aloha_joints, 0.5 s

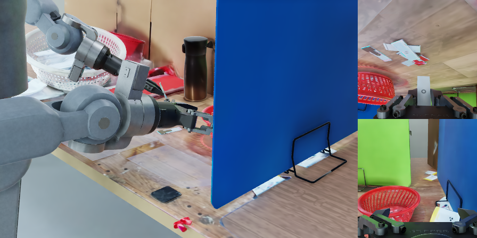R joints -98 80 34 127 9 -13 -5, 417 -215 136, 95 14 -27, 14 -99 -1, 103. L joints -16 -26 93 -111 102 12 16, 493 133 77, 69 -52 -50, 57 82 -7, 21. Camera -112 -908 483, 50 78 -38, 84 -54 -1
[-0.276, -0.449, 1.617, -1.936, 1.781, 0.210, 0.281, 0.21, -1.715, 1.401, 0.592, 2.211, 0.162, -0.218, -0.086, 1.00]

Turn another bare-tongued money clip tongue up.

[-0.201, -0.462, 1.662, -1.801, 1.916, 0.353, 0.222, 0.16, -1.715, 1.401, 0.592, 2.211, 0.162, -0.218, -0.086, 1.00]
